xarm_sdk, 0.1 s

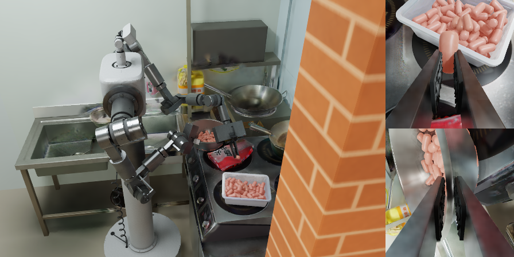R 375 92 101, 51 60 -62, -40 -47 -79, 8. L 550 -123 146, 18 -68 -71, -97 -26 1, 9. Camera 116 -1552 1328, 11 82 -56, 99 -14 0
right.set_servo_cartesian([374.8, 92.3, 100.9, -128.1, 0.2, -40.2])
right.set_gripper_position(75)
left.set_servo_cartesian([550.3, -123.0, 146.0, 179.3, -44.8, -74.4])
left.set_gripper_position(83)

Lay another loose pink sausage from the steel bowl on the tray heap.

right.set_servo_cartesian([374.9, 92.2, 100.8, -128.1, 0.2, -40.2])
right.set_gripper_position(32)
left.set_servo_cartesian([563.3, -179.2, 136.7, 179.6, -49.9, -74.6])
left.set_gripper_position(61)
